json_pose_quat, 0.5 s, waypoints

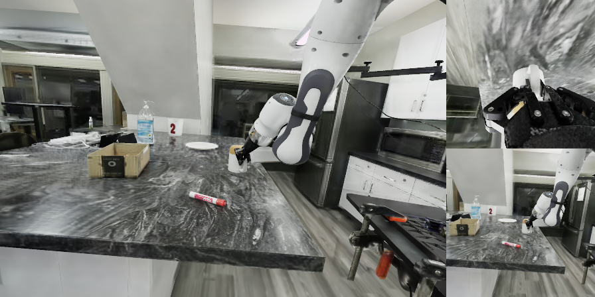R 584 -322 62, 35 -54 -76, 83 56 -1, 18. Camera 503 422 273, 22 -95 -21, -97 -24 8
{"arm": {"position": [0.584, -0.322, 0.062], "rotation": [0.301, 0.441, 0.829, -0.165], "gripper": 0.018}}

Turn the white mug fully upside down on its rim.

{"arm": {"position": [0.583, -0.319, 0.066], "rotation": [0.300, 0.439, 0.831, -0.163], "gripper": 0.000}}
